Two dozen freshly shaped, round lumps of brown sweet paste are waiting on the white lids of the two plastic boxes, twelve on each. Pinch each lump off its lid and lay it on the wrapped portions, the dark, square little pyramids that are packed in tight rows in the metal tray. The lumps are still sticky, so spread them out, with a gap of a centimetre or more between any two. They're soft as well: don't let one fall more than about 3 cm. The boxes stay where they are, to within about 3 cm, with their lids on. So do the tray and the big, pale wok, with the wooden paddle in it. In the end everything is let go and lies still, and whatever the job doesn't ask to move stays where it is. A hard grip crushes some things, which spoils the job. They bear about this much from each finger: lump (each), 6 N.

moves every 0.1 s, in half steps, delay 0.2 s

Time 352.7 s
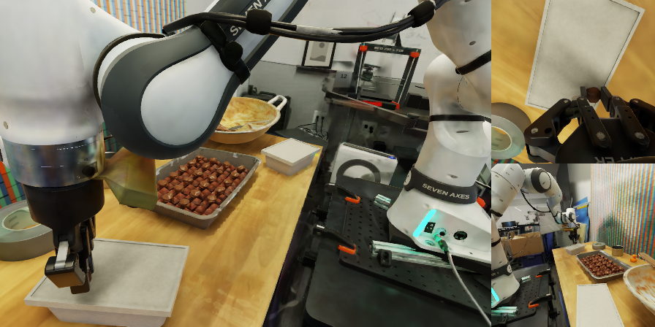C526 R450591316498600500531501405024e546471366

R514478502
R514478502
R513478500
R510482500
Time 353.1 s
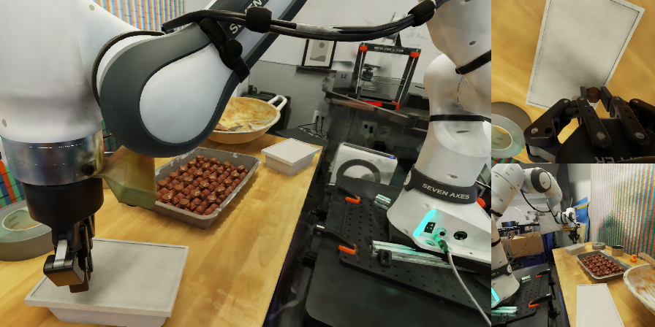C526 R450590316498600501531501405024e546470366

R507490500
R504498499
R503504500
R503506500
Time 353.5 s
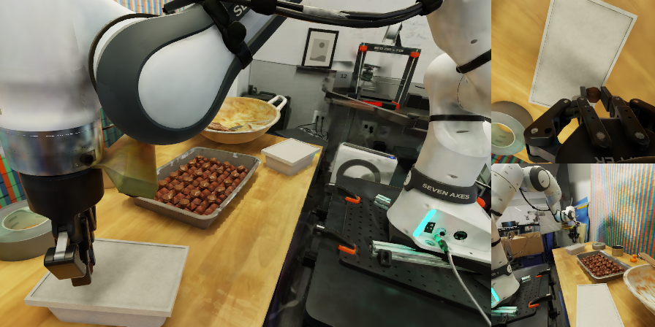C526 R452587316499600502531502405024e547469366

R502506499
R502506499
R502506499
R502506499
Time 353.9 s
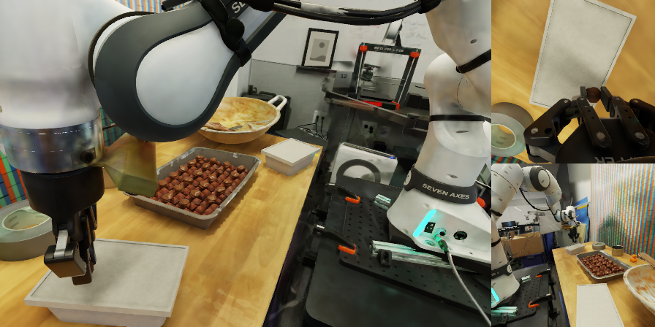C526 R452587317500600501530501405024e547469366

R502504499
R499504498
hold
R496502498
R496502498
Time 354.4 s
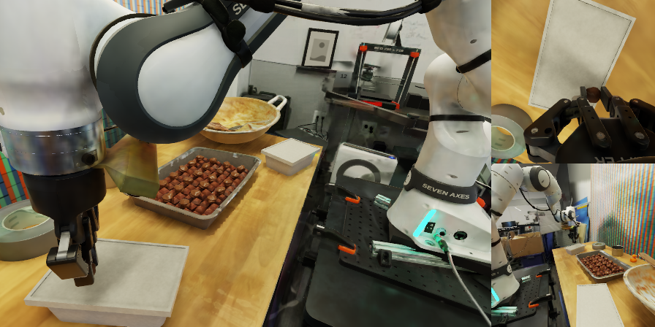C526 R452587317500600501531501405024e547469367

R496500498
R496500498
R496500498
R496500498
R504492512
R514482525
R532482563
R550482597
R572482636
R590480657
R602480666
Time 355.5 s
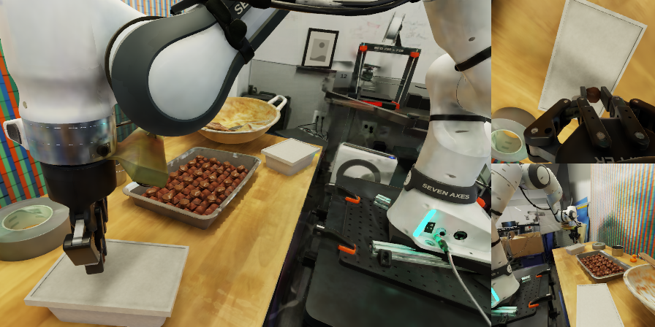C526 R454587324500600500531500405024e549466370

R610480667
R613480665
R614480662
R609492656
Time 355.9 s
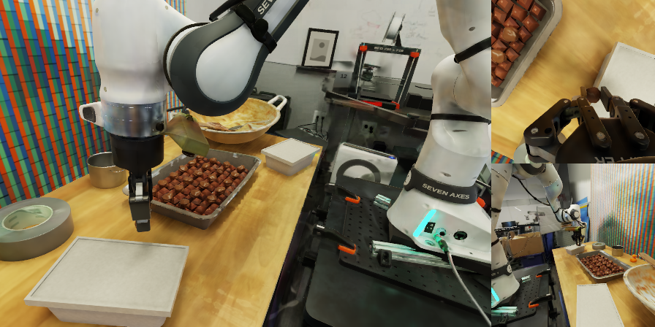C526 R464588348501600500531499405024e557456379

R605504651
R584532622
R563556595
R541566554
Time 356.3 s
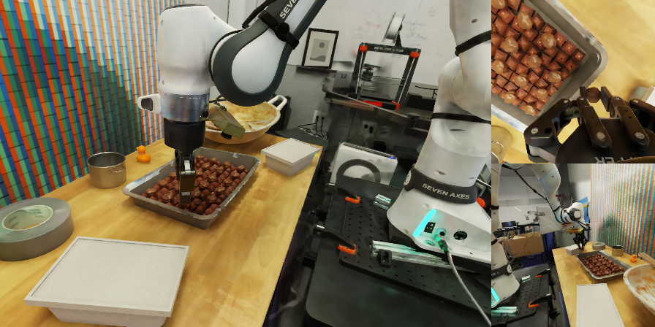C526 R476589372501600500531499405024e565449386

R522570526
R514558509
R511544504
R507526502
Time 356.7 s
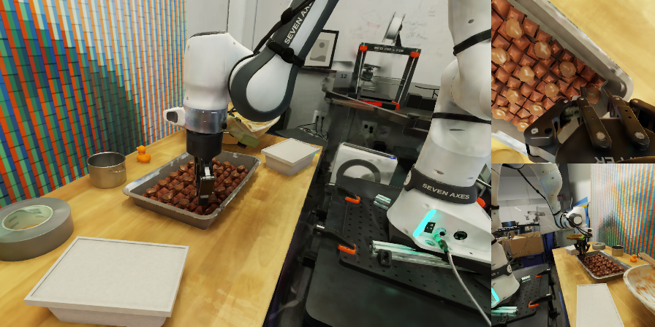C526 R483598381501600499530499405024e565450390

R504510505
R501502504
R502498506
R502498506
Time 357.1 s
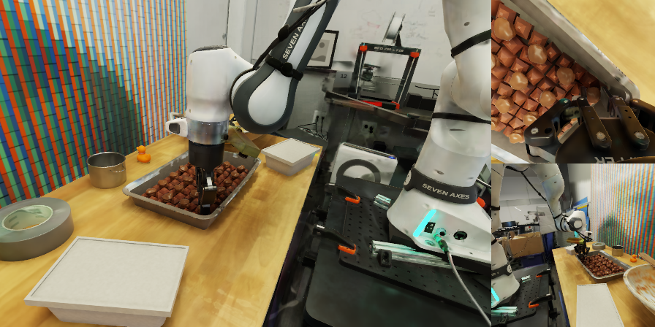C526 R484603381501600498531498405024e562452390

R500498507
R502498506
R502498503
R503496500
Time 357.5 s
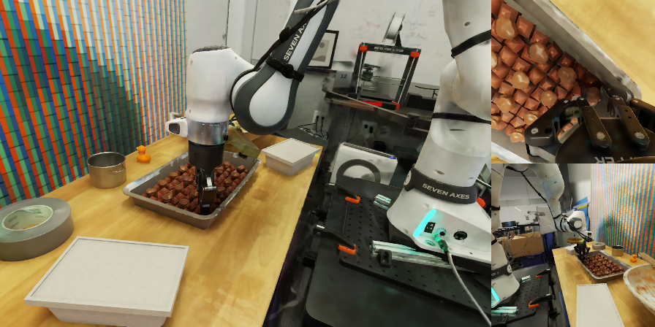C526 R484603381500600500531500405024e562452390

R503496500
R503496500
R502494503
R501494502
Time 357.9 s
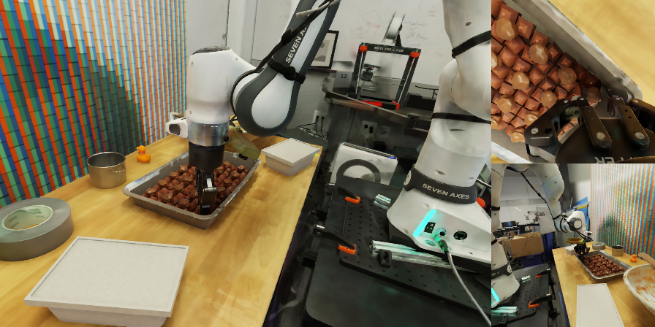C526 R484603381500600501531501405024e562452390

R501496502
hold
hold
hold
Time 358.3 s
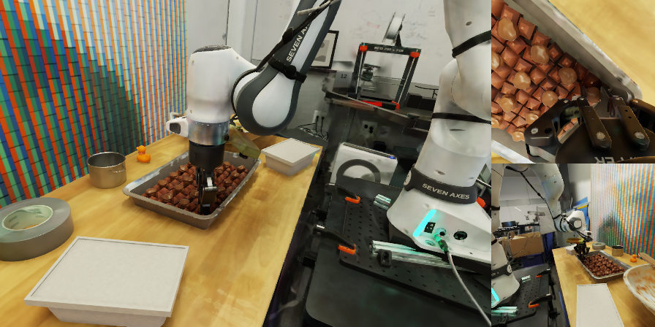C526 R484602382500600501531501405024e562452389

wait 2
R500500500499500498517
R500500500499500498517
R500500500499500498514
R500500500499500498506
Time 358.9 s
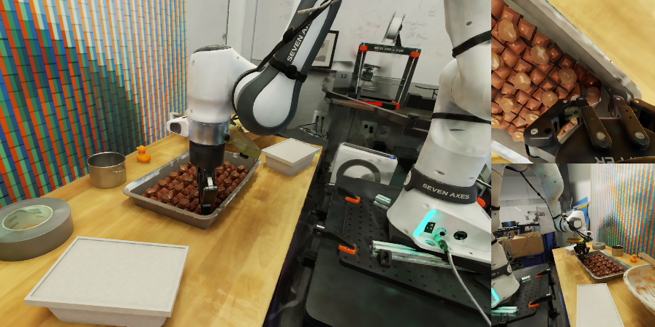C526 R484602382500600501531501405030e562452389

hold
hold
hold
hold
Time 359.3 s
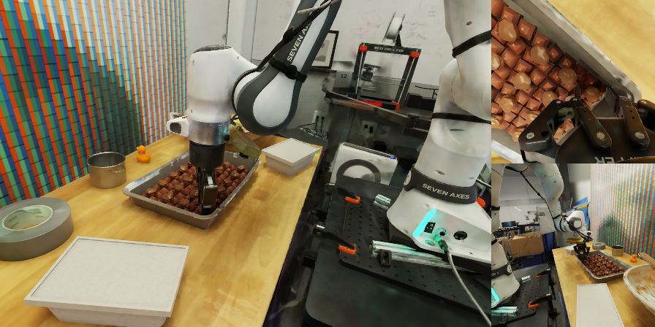C526 R484602382500600501531501405040e562452389

hold
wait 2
R503480498
R506460498
R502410506498508501500
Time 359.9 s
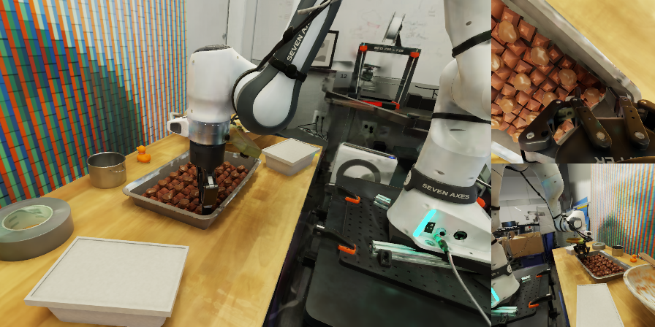C526 R485602382500600501531500405040e563451390

R498368514501518502500
R482338539501534502500
R468324561504548502500
R439346593503560500500
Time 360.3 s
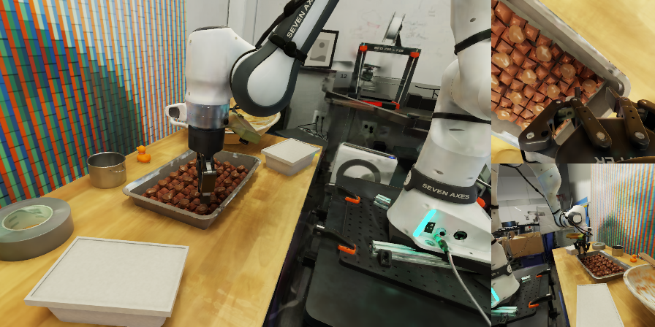C526 R483592382501600499525499403040e568447389

R415376616501568502500
R405416623500572500500
R402446623500572500500
R411472601499560498500
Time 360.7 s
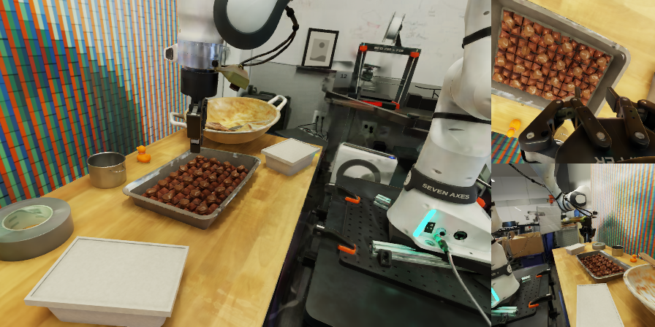C526 R476567395500600501498501400040e578442387

R418486581499548498500
R436498555499532498500
R449504538499520498500
R465510524499512498500
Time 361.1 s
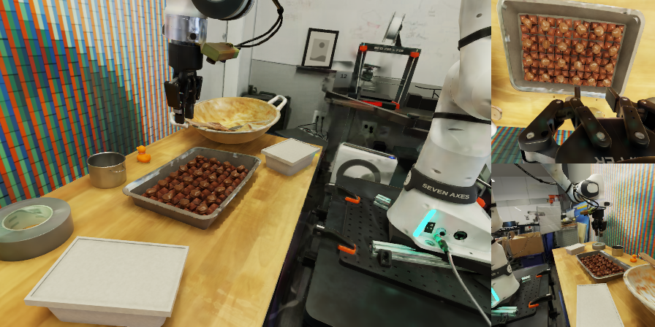C526 R465558410499600501471500404040e574444391

R476512515499508498500
R483512510499508498500
R486512508502508499500
R486512508502506499500
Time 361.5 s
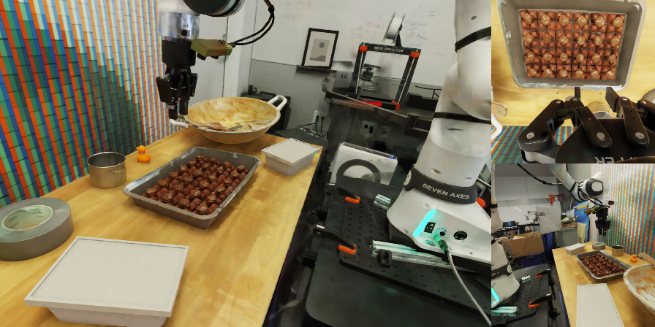C526 R462558413500600500467500405040e571446393

R489512508502506499500
R489512508
R492510506
R495506504
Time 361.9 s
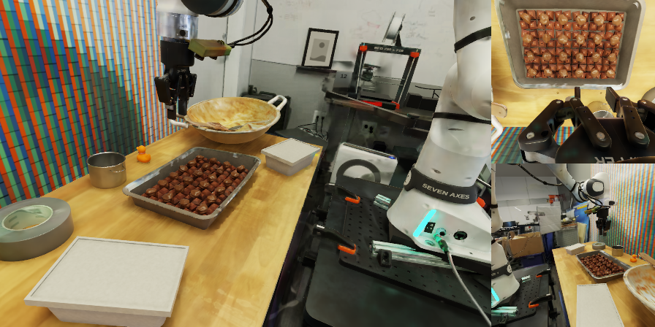C526 R461558414500600499466499406040e570447393

hold
hold
R501496502
R502496503
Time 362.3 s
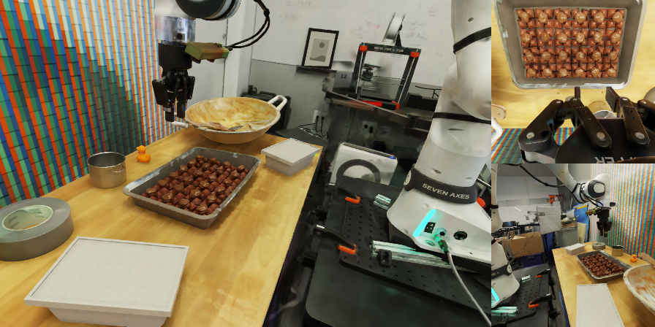C526 R460560414500600499464499407040e569448394

R504498502
R504498502
R504498502
R503498500
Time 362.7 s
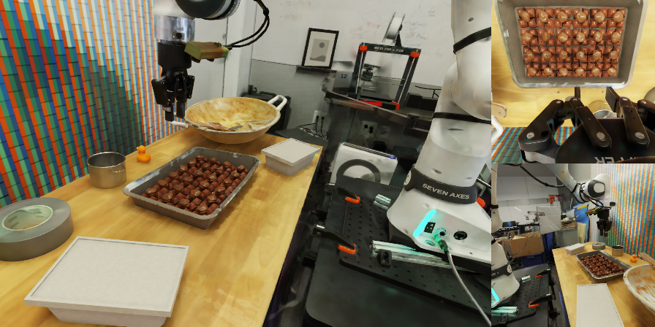C526 R460560414500600500465500406040e569448394

R504498499
R504498499
R504498499
R504498499
R504498499
R504498499
R504498499
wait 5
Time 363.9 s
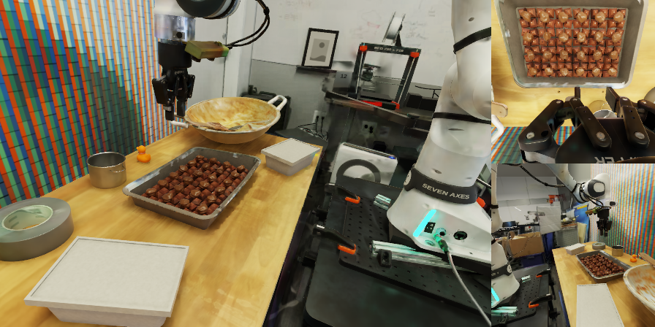C526 R460559414500600500465501406040e569448394

hold
hold
hold
hold
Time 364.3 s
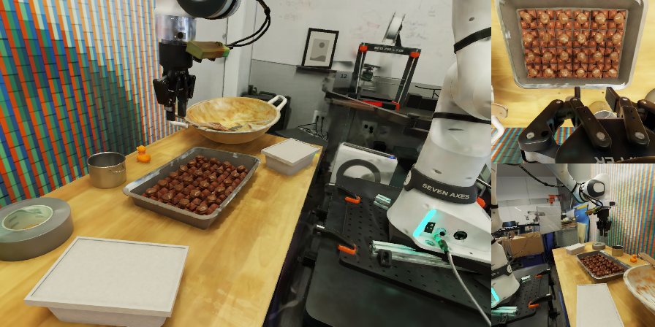C526 R460559414501600500465501406040e569448394

hold
hold
hold
hold
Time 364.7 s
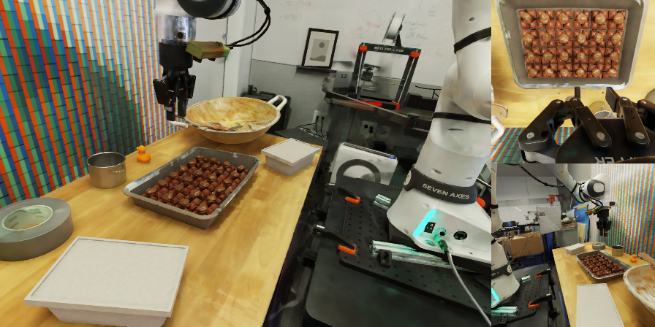C526 R460559414501600500465501406040e569448394

hold
hold
hold
hold
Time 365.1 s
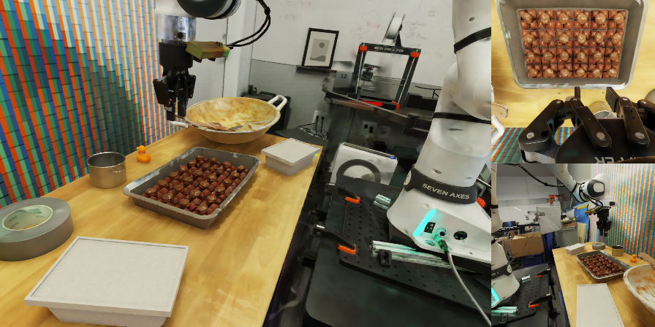C526 R461559414501600500465501406040e569448394

hold
hold
hold
hold
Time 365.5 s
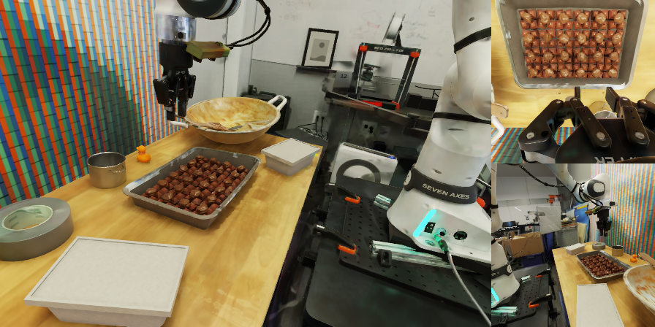C526 R461559414501600500465501406040e569448394

done
